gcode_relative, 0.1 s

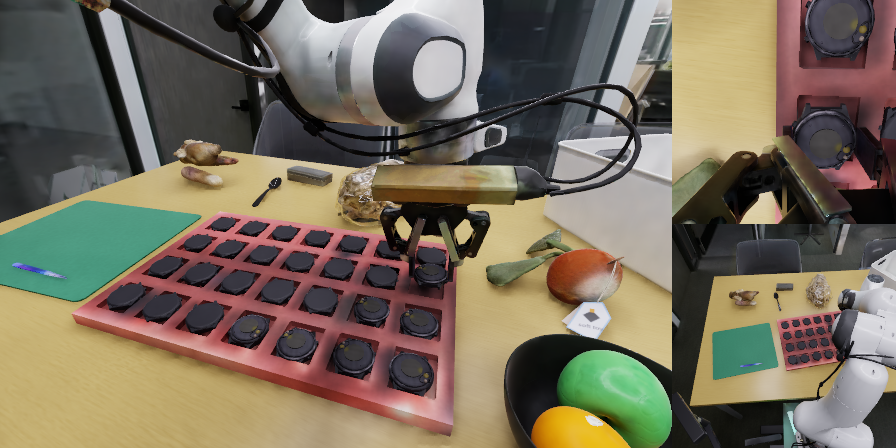R 564 -281 45, 1 -8 -100, -16 98 -8, 46. Camera 156 -345 330, 78 41 -47, 46 -89 -2

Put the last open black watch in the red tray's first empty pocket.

G91 G1 X-0.5 Y-0.3 Z-2.7 A0.0 B0.0 C0.0 S6.0
